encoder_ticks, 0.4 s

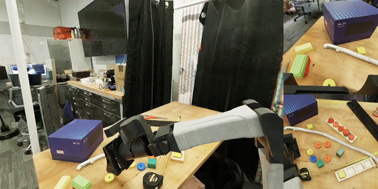R joints 30 101 79 -7 11 6, 455 233 69, 84 27 -48, 30 -95 0, 48. Camera 66 440 447, 71 -66 -25, -69 -73 -4
2392,3198,2951,1963,2173,2117,48

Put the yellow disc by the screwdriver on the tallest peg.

2396,3206,2934,1978,2168,2110,48
